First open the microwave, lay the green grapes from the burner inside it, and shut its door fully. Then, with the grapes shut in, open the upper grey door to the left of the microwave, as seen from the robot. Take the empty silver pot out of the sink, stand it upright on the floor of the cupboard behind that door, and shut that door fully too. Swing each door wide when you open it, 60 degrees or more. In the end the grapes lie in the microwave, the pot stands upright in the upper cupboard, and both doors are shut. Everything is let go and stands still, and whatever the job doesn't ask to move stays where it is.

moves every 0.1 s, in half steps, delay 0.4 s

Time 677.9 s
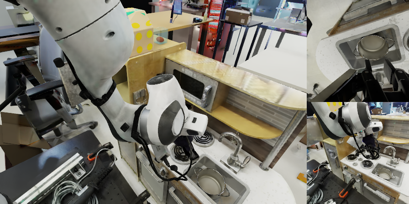C538 R534640337535594497472513595028e445498305

R602662495519516494500
R582628502515512495500
R567596507513510495500
R546560514511508495500
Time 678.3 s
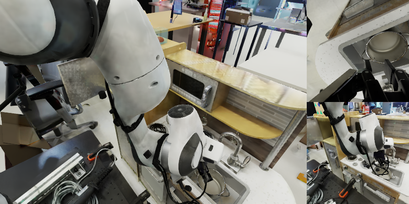C538 R548661332535593499481508598028e461515310

R533536519510506498500
R522522517510506498500
R516516515508506498500
R511516512508506500500
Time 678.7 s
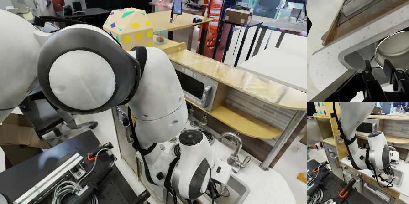C538 R557677329537593502486504599028e470531311

R509518510508506500500
R506518509506504501500
R505514505
R505508503
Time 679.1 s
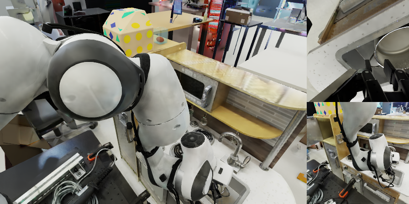C538 R560679330539592502486503599028e472535311

R502502502
hold
hold
hold
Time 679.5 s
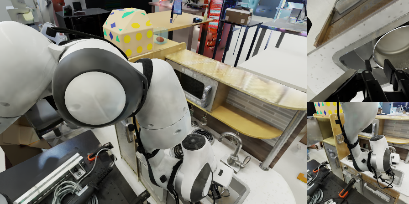C538 R560681331538592504489500599028e473536310

hold
hold
hold
hold
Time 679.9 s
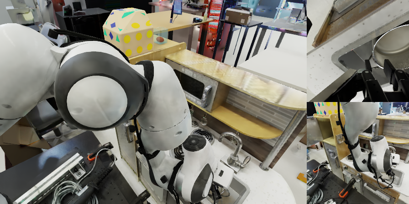C538 R561681331539592505489500599028e473537310

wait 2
R498510502498504500500
R499522506498510502500
R504544509498514502500
R509564510498516502500
R518576508498514502500
R528582504498510500500
R533578501498508500500
R535572500498506500500
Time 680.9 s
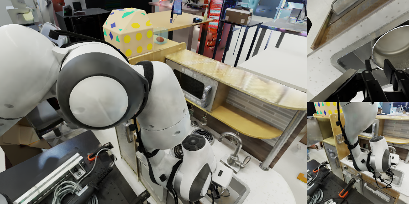C538 R560683332538592504492499600028e473539311

R531558501498506500500
R527544500
R523532501
R516522500
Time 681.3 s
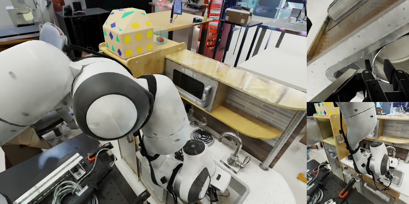C538 R562692333537593502495500600028e475547313

R512518499
R510516498
R508516498500504500472
R506516499500504502472
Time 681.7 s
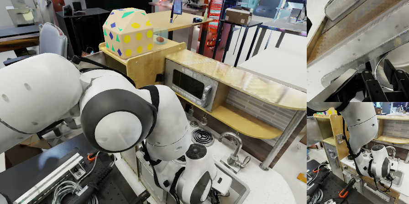C538 R565697333538593502495500600028e476553312

R506518499498504502474
R506518499498504502484
R510504498498504500491
R510490498498504500492
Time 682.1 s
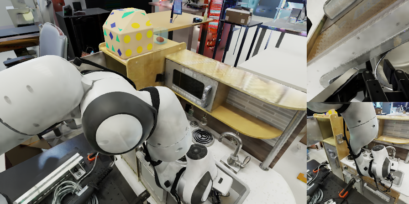C538 R565698333538592502495500600022e476554312

R516464496498504500492
R520438496
R518410496
R511392493
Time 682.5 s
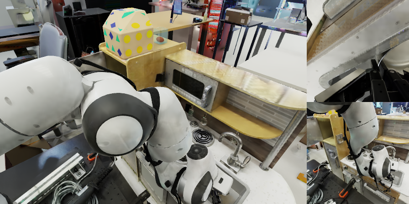C538 R566698333538592502495500600009e476554312

R496386493497502507492
R486388491497502507492
R479410488497500507492
R475432487497500507492
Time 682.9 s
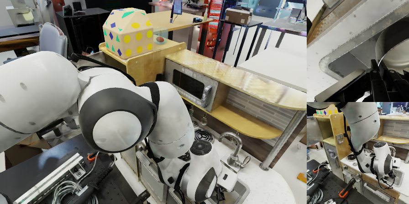C538 R570690334540592502496499600009e476550311

R473462488497500507492
R475482489497500507492
R479494490497502505492
R484498491497502505492
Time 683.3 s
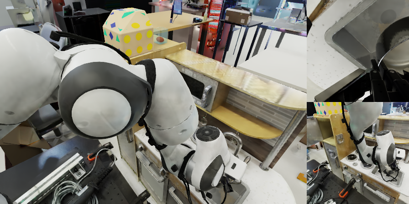C538 R572675334540592502497499600009e474538308

R488496492
R490494494
R492494494
R495494495
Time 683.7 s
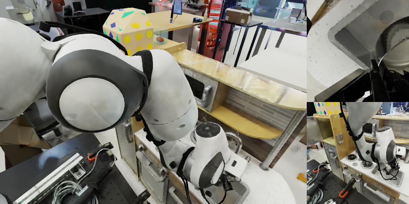C538 R571673334539592503497499600009e473534307

R495496497
hold
hold
hold
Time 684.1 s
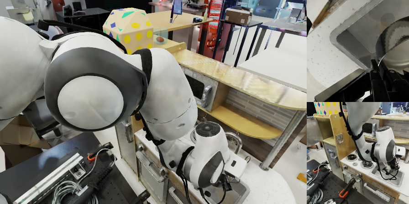C538 R570672333538593501497500600009e473533307

hold
hold
hold
R479490509500496500492
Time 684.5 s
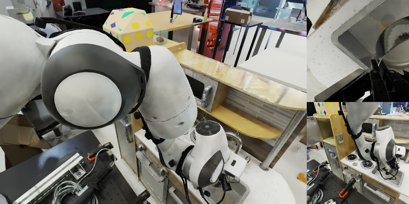C538 R569672333537593501497500600009e472532307

R455480518500492502492
R410458537501486504492
R373436553501482504492
R344422562501478504492
R329412561499476506492
R326408554499478504492
R329406549501478504492
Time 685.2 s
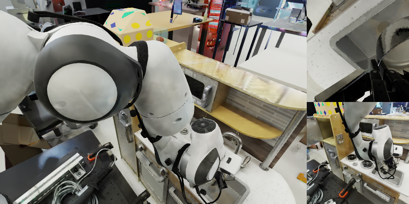C538 R562670336536593502492500600009e470528308

R332406544501478504492
R334408546503478503492
R338408545503478503492
R342410546501478504492
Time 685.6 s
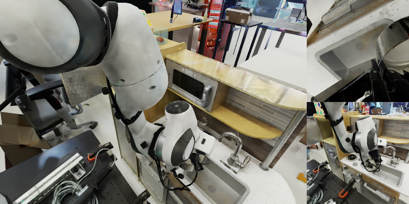C538 R539661347531595506479500598008e459514312

R342410546501480504492
R343410550501480504492
R347414557501482504492
R353420566501486504492
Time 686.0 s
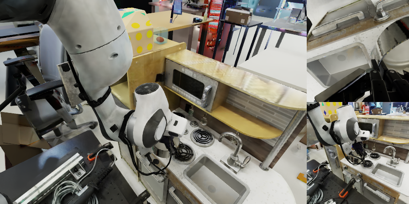C538 R514649357527596510466499594008e444500311

R362432580501494504492
R370442595
R379456616502508502492
R384468631502514502492
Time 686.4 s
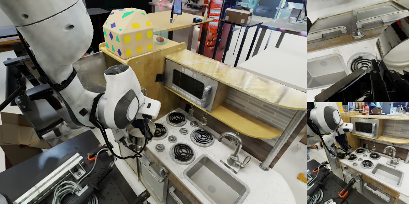C538 R490639366522597513454498589008e430490307

R391478644502518502492
R400482654504520499492
R404488663504520499492
R405496667502520502492
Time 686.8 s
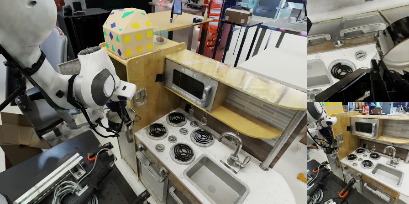C538 R468632379520597513451499587008e419486304

R432506661506524499492
R457514655512526497492
R505522640519532492492
R541526626524536488492
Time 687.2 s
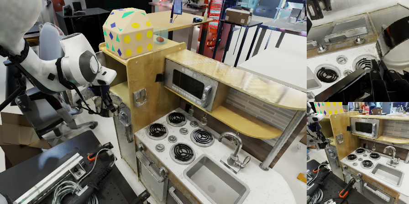C538 R450628397522597512458498591008e414486309

R577530614527540484492
R594530608533540482492
R599530609537540481492
R597532609539540481492
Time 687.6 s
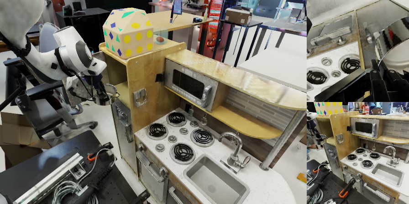C538 R442627416526595515469494595008e413490319

R587534605535536482492
R579536603533532482492
R557538588524520488492
R540540575517510494492
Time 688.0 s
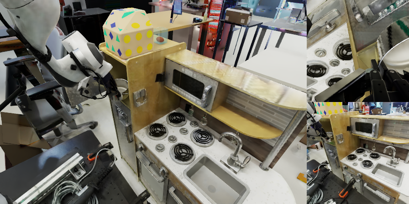C538 R456629427540589521488483598008e414496328

R522534559512502497492
R513526548508500498492
R507518539506498499492
R502514536506498501492
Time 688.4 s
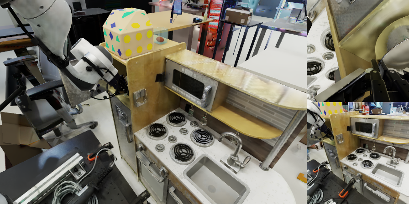C538 R467633435551583524502471596008e413503337

R501512533506498501492
R501512531506498501492
R500512529506498501540
R500512529506496501540
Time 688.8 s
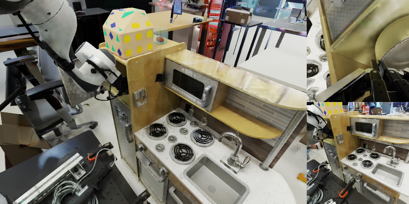C538 R469636438552582524503470595008e414507341

R500512529504496501540
R500514527504496501531
R499514521504498499522
R499512515502498500513
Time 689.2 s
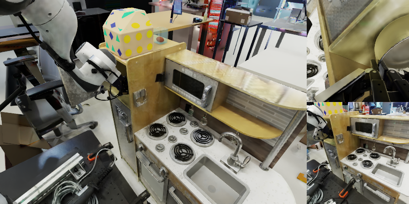C538 R470636439552582524504469595014e414508341

R498508509502500500505
R499502504
hold
R502494498
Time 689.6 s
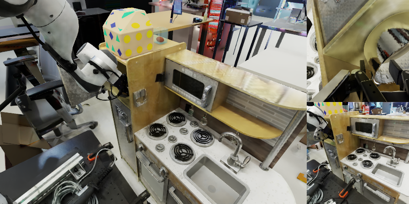C538 R470637442552581527502468595047e414509343

R501496496
R499496496
R499498496
R499498496
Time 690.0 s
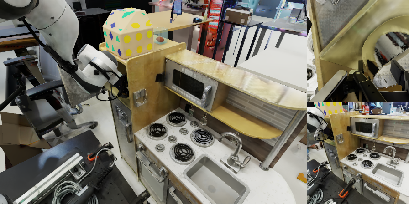C538 R470638443552581527502467594049e413510344

R499498496
R499498496
R499498496
R492484492
R485472489
R471448480
R459430472
R436414461497496507495
R421406448497492513495
R395398434496484526484
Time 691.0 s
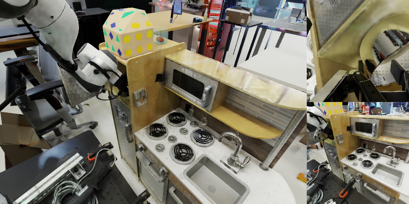C538 R470636443552581528502466594049e413509343

R378392421498476535489
R373380420492470539479
R378370423490468537488
R389356435481466527477
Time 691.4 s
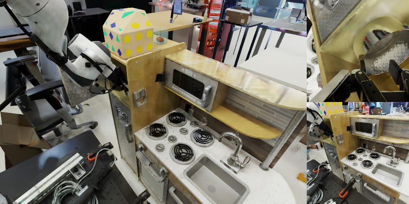C538 R461625442548582532501463593043e411501335

R397350443473466518486
R395360464468466513479
R392372486468468513486
R381406525473468514491
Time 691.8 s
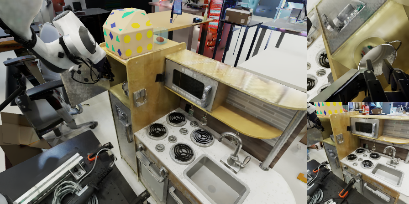C538 R444607436527589535497464593022e410490317

R370436560477468516500
R358466588479468517500
R352484607482470519500
R366512606484472518500
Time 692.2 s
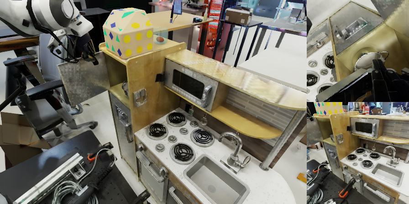C538 R429585432517595528485475596002e405484304

R383532600486476518500
R420570572487482513500
R449598548488488511500
R482596519490490509500
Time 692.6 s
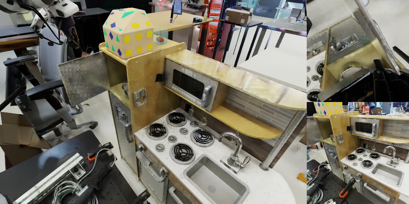C538 R409576441509597523474480594000e403485309

R502582502494492508500
R523548483497492505500
R539522463497490505500
R559506444497486503500
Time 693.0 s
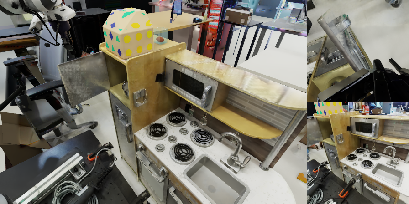C538 R399585450504598519468483593000e403491321

R572496428496482501500
R592494418496476499500
R608496414495472497500
R617498418502468489500
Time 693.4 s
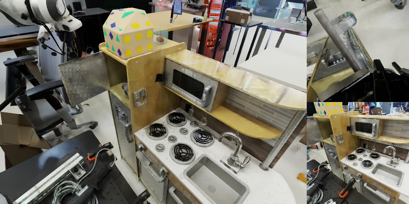C538 R403593449503598517466485593000e405492324

R622498423508466482500
R621500429516466470500
R624500431521466458500
R619500444520470454500
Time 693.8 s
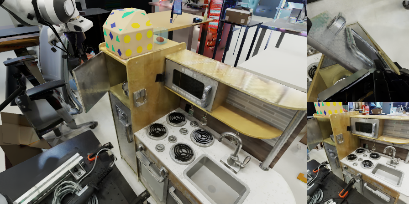C538 R418593441505599516456487589000e407489317

R611500454517472455500
R592498471510478465500
R577498487508486472500
R559498499506490480500
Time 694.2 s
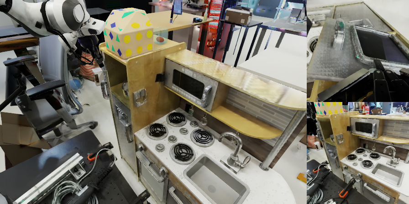C538 R438592434517595527442488580000e408486310

R548498505505494485500
R535502509504496489500
R527504508502496491500
R518506508
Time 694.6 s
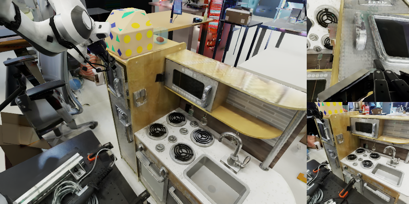C538 R453592430531588535432495573000e409485306

R512508508
R510506508
R508506506
R508506506
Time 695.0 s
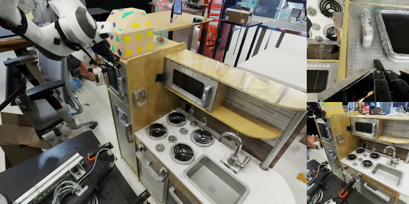C538 R457591430536585538430498571000e410485306

R508506506
R508506506
R508506506
R508502506
R508500506
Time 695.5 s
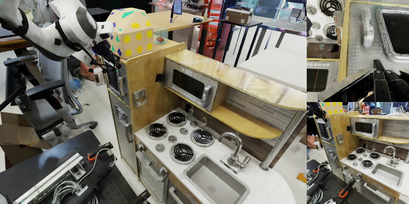C538 R458591430536585538429498571000e410485306

R508498506
R508498506
R508498506
R493494487495500507500
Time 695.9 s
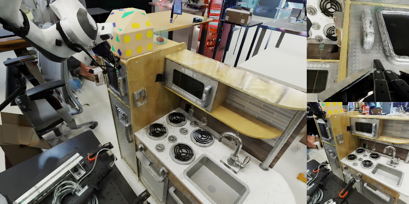C538 R458592430536585538429499570000e410485306

R476488468491500514500
R455480438486498520538
R433470411483496522538
R419466397482496520540
R414466390484494520540
R423474403487494515540
R434484417489494513540
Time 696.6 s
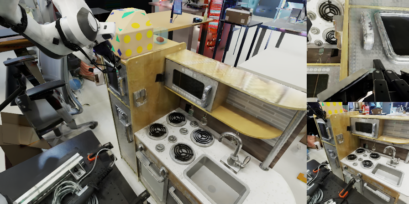C538 R457592429531588536430495571006e410484305

R447494436490494509540
R456502451492494508540
R461504462494494508535
R464506467493496506526
